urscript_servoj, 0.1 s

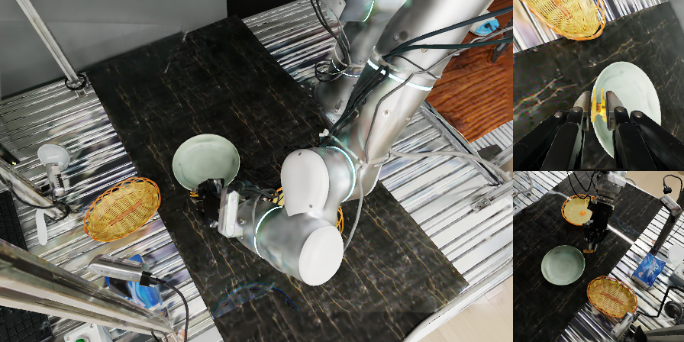R joints 62 -39 -18 112 -39 29 95, 571 150 105, 28 -72 -64, -46 -68 57, 13. Camera 611 507 894, -24 -39 -89, -88 47 3
servoj([1.0752, -0.6750, -0.3173, 1.9594, -0.6842, 0.5001, 1.6564])
rq_move(219)

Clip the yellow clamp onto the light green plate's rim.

servoj([1.0965, -0.6746, -0.3314, 2.0215, -0.7698, 0.5519, 1.7252])
rq_move(254)
